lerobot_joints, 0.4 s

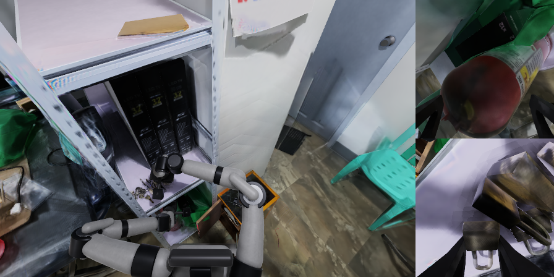R joints -110 13 -65 -92 8 -12 -88, 339 173 782, 21 -2 -98, 8 100 -1, 32. L joints -85 72 -113 -141 14 53 4, 302 185 523, 58 2 -82, -82 2 -57, 89. Camera -88 -32 1579, 64 2 -76, 1 -100 -2
{"right_j1.pos": -110.2, "right_j2.pos": 13.2, "right_j3.pos": -64.9, "right_j4.pos": -92.4, "right_j5.pos": 8.3, "right_j6.pos": -12.2, "right_j7.pos": -88.4, "right_grip.pos": 35, "left_j1.pos": -84.5, "left_j2.pos": 72.2, "left_j3.pos": -112.7, "left_j4.pos": -140.8, "left_j5.pos": 14.1, "left_j6.pos": 53.0, "left_j7.pos": 3.9, "left_grip.pos": 99}

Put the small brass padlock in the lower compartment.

{"right_j1.pos": -124.7, "right_j2.pos": 29.5, "right_j3.pos": -71.1, "right_j4.pos": -108.4, "right_j5.pos": 16.4, "right_j6.pos": -0.5, "right_j7.pos": -87.1, "right_grip.pos": 10, "left_j1.pos": -84.5, "left_j2.pos": 72.2, "left_j3.pos": -112.7, "left_j4.pos": -140.8, "left_j5.pos": 14.1, "left_j6.pos": 53.0, "left_j7.pos": 3.9, "left_grip.pos": 99}
